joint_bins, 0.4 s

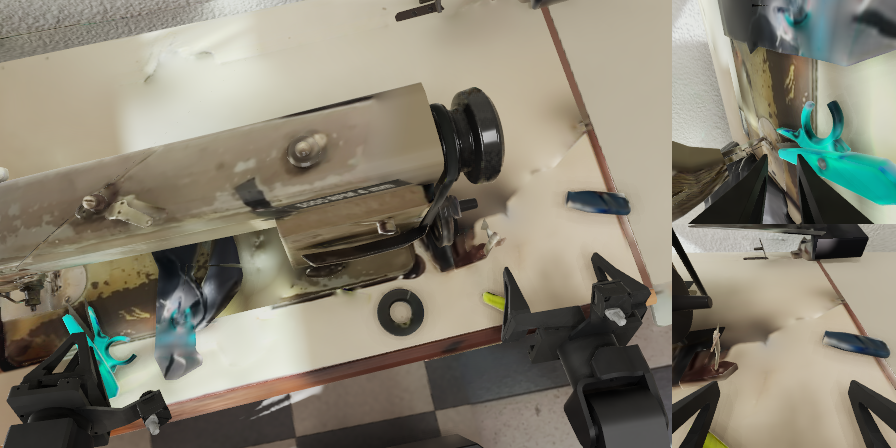R joints 5 6 -2 -104 -4 -1 32, 436 -248 39, 92 -4 -39, -3 -100 2, 99. L joints 11 -44 -29 104 -31 -31 -32, 451 282 34, 82 -4 -57, -56 6 -82, 22. Camera 371 13 677, 25 -5 -97, -19 -98 0

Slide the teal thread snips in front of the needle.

128 128 128 128 128 128 128 253 129 127 128 128 129 127 128 60
